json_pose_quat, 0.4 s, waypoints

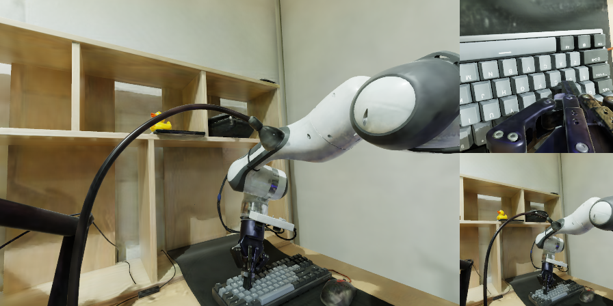R 699 -31 49, -25 41 -88, 17 91 38, 0. Camera 239 328 370, 82 -57 7, -57 -82 -5
{"arm": {"position": [0.699, -0.031, 0.049], "rotation": [0.141, -0.058, -0.967, -0.205], "gripper": 0.000}}

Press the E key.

{"arm": {"position": [0.696, -0.053, 0.089], "rotation": [0.143, -0.051, -0.976, -0.153]}}
